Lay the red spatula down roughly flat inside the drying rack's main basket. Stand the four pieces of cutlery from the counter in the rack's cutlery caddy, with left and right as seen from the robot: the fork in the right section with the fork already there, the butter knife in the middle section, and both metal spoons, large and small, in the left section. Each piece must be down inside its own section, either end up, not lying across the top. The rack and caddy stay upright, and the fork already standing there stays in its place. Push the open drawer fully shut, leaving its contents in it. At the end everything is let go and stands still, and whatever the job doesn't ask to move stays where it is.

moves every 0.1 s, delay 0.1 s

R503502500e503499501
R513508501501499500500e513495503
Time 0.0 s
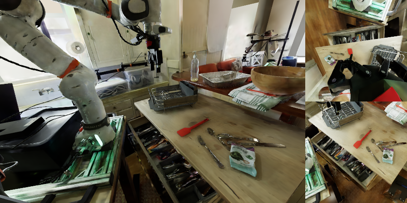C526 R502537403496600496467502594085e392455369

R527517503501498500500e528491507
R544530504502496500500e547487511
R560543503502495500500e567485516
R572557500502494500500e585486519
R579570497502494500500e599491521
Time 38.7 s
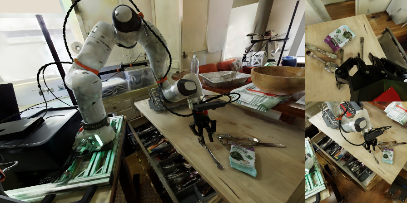C526 R559617351511581442402500481036e473483409

R507518497
R504517499
R503516501
R502516501
R502516502
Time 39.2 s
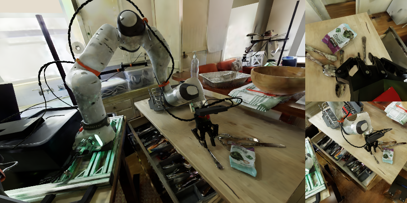C526 R560622349511580441402500481035e476487410

R501516501
R501516501
R501514501
R501511502
R501508502
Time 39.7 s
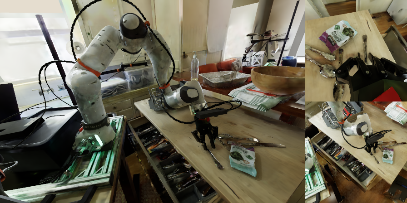C526 R561625349511580441402499480035e478490410

R501507502
R500506502503502500500
R500506502503502500500
R500505501
R500502501
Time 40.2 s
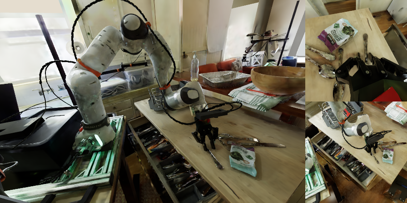C526 R561627349511581442402499481035e479490409

R499501502
R498501503
R497501503
R497501503
R494500504
R491499505
R489500506500500500495
R486501506500500500495
R486502505500500500486
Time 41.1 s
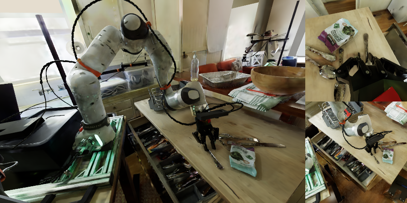C526 R561627349511581443402500482032e479490408

R488503505500500500490
R489503504500500500480
R489503503499500500488e496499506
R489503503499500500481
R490501503499500500491e496498505
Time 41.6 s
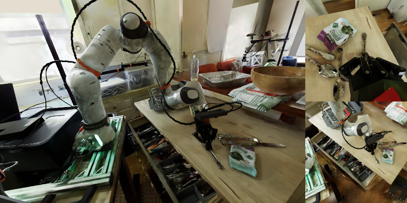C526 R560627350510582443402500482009e479489408

R490500502499500500491
R490500502499499500491
R490499502
R490498502
R490491502
R490483502
R491465502500500500491
R492447500500501500491
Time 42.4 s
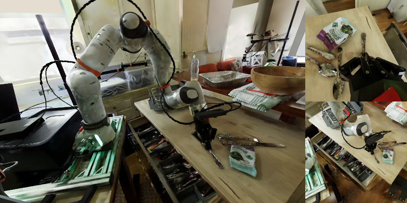C526 R560626351510582444402500482009e477488408

R481439513
R468439528
R455444542
R448450550
R446453550
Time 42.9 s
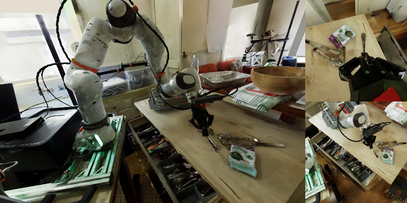C526 R556609360511582444402501482009e466475407

R447454547
R448454544
R450454542
R461467527
R473479512
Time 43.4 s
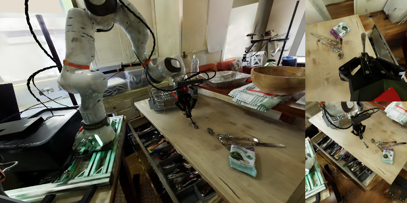C526 R541594380511581443402500482009e448462403

R483490497
R489494490
R492496489
R494496492
R495496495
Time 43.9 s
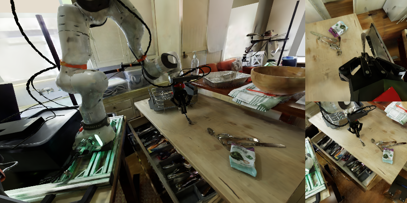C526 R536591382510582444402500482009e444458397

R497497498
R498498500
hold
hold
hold
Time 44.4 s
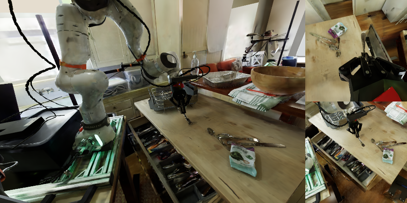C526 R535590381510582443402500483009e443457396

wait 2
R502500504502501499491e500500500
R507502517506503496491e500500501
R513503537513506491491e500501502
R521503562521510486491e501501504
R529501585528514482491e501502506
R537494602533519480491e502503508
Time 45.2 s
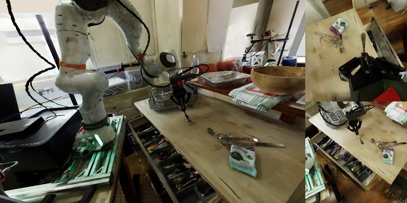C526 R538591392514588454401511490009e442457396

R543484613538523478491e503504510
R548473617542526476491e504504510
R551461614545529476491e504505510
R551451608547531478491e504505511
R549442598548533480491e504505511
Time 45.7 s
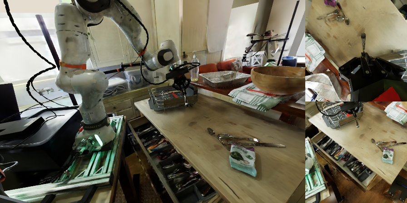C526 R550584431530595491409532527009e442457398

R547435586547533482491e504505511
R543434571545533484491e504505510
R538436556542531487491e505505510
R532442541537528489491e505505510
R527452528532524492491e505505509
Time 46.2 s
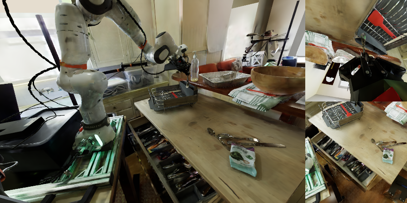C526 R565556467557576531440513579009e441458400

R522464518525519494491e505505509
R517478509517514495491e505505508
R513490502508508497491e505504507
R510499498503505497491
R509503497501503498491
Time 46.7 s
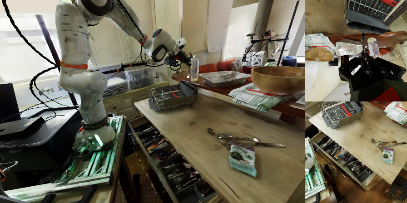C526 R569543474567564538457492590009e441458400

R509504497500502498491
R508505497
R508505497
R507505498
R506505500
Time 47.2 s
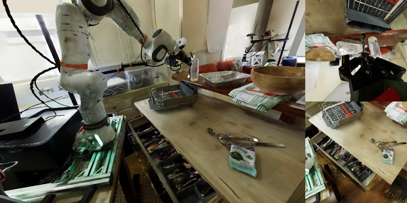C526 R570542474567563538458491590009e441458400

R504504501
R503502502
R502500501
hold
hold
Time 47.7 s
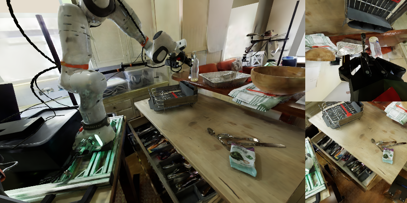C526 R571544474569563537459492591009e443459402

hold
hold
hold
R498500500
R498500500
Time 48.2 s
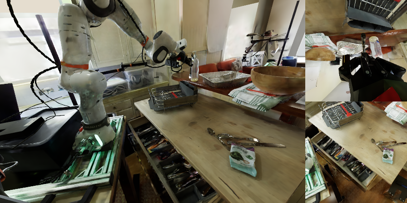C526 R572544474569562537459492591009e443459402

R498500500
R498500500
R498500500
R498500500
R498500500
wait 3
R503505500
R509510501
R519520501
R529528500
R530537501
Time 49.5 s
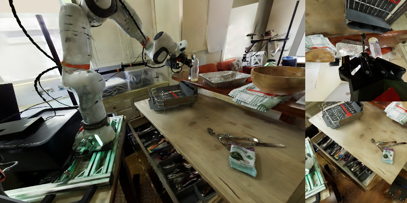C526 R571546474567563538458491590009e444460401

R528545503
R519551506
R512553508
R507553509502502499491
R506552508502502499491
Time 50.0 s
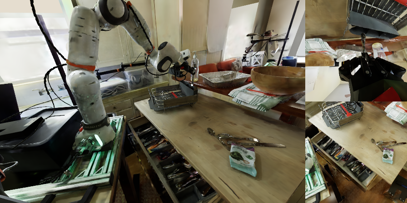C526 R576562474568564537457493590009e457467404

R506547507502502499491
R506543506502502499491
R506537506503502499491
R506532505503501499491
R507522505503501499491
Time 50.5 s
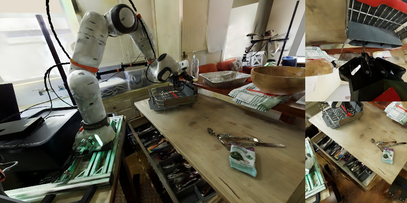C526 R575578475568564535458494591009e464474409

R508513503503501499491
R508506503503501499529
R507503503503501500529
R506503502503501500529
R505504502502501500520
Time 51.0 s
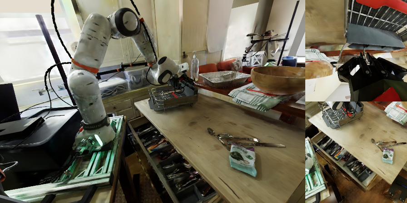C526 R576581476569563536459494591022e466476410

R497499498502501500511
R489492494
R484478488
R479465482
R480449476
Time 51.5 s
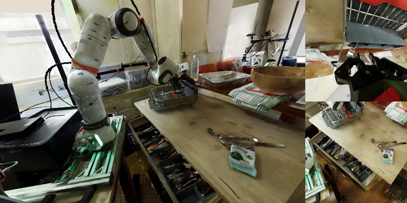C526 R576579475570561537460492591038e465475409

R482438472
R484433468498499503500
R485432466497498504500
R485434465497498504500
R485436466497498504500
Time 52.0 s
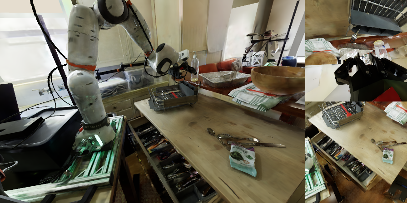C526 R576555469571559537460491591038e455464400

R484458473497498503500
R483479482497498503500
R482497491497499504500
R484507495497499504500
R486508498498499503500
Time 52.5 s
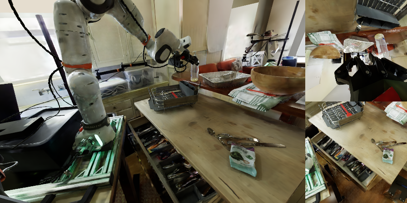C526 R576540462571560537460492591038e445457393

R488506498498499503500
R491503496
R493499496
R495497498
R497497499
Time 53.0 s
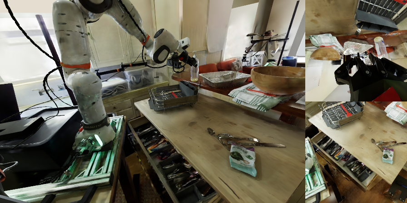C526 R573542461569563536460492591038e443457393

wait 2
R502501501
R502501501
R502501501
R502501501
R502501501
R502501501
R502501501
R502501501
R502501501
R502501501
R502500501
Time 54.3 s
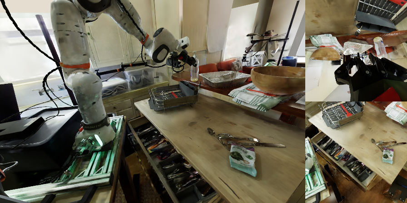C526 R572542461569563536459492591038e442456392

R502499501
R502499501
R502498501
R510507492500502501500e508503500
R529530468499508506500e523510506
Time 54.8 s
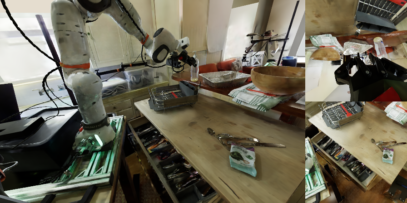C526 R572542461569563536459492591038e444457393

R553564432498517513500e544522514
R573600391497527519500e566537519
R560582413497521515500e556533516
R562598392496525516500e567546515
R541567432499518511500e547535510
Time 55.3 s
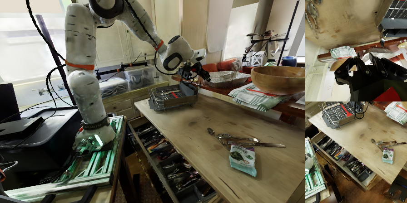C526 R589566431564575517482493598038e457464396

R541585403499524515500e556547506
R535599377499528517500e563559499
R526578400499523513500e550548497
R520582391498523513500e551555492
R511575404499521512500e544553490
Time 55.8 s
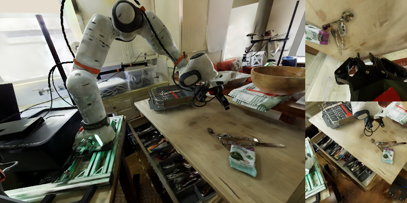C526 R600595395552586498509497600038e475478398

R507561425500517510500e534545490
R506539454501511505500e522531492
R506520481502507502500
R504507498503504501500
R502501503503503501500
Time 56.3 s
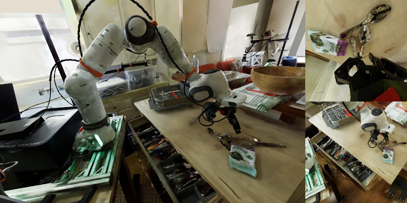C526 R603615368542590487526502596038e486493396

R499500502503503501500
R497502500502503502500
R496502499502502502500
R497501498
R498500498
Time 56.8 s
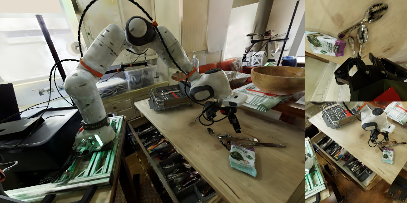C526 R603616369541591488528500596038e486493396

R499500498
hold
hold
hold
hold
